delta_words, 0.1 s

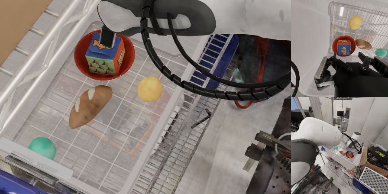R -77 938 686, -16 99 4, -29 0 -96, 88. Camera 1108, 0 88 48, 100 0 0

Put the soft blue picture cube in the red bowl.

R left 3 down 2 away 2 tipaway 0 open 1
